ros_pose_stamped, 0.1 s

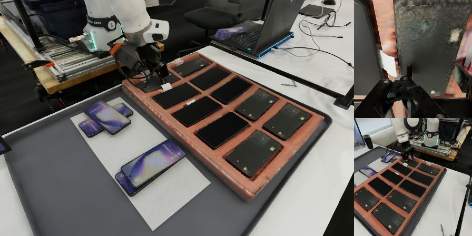R 376 -38 50, 5 30 -95, -99 13 -2, 59. Camera 858 -480 466, -47 54 -69, 74 67 2
pose: {position: {x: 0.3762, y: -0.0384, z: 0.0505}, orientation: {x: -0.652, y: 0.742, z: 0.096, w: 0.121}}
gripper: {position: 0.0586}

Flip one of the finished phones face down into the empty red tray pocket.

pose: {position: {x: 0.3762, y: -0.0384, z: 0.0504}, orientation: {x: -0.652, y: 0.742, z: 0.096, w: 0.121}}
gripper: {position: 0.0589}
